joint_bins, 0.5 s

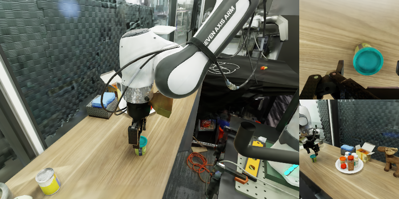R joints 6 15 22 -129 -9 142 16, 478 254 67, 0 0 -100, -32 95 0, 80. Camera 246 588 470, 43 -74 -52, -86 -50 0

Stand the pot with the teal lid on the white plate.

128 135 127 127 123 135 132 250
